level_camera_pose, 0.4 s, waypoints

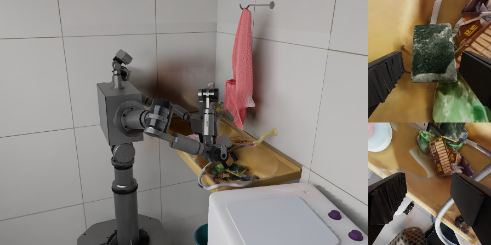R 124 681 1538, 15 97 21, 88 -3 -48, 57. L 270 865 1688, 56 76 -34, -73 24 -64, 72. Camera 795, 0 34 94, 100 0 0
R531670635515597521588497452057 L568716672556576466427524436072

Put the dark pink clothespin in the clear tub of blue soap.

R531670635515597521588497452056 L562683695560565453440498420072
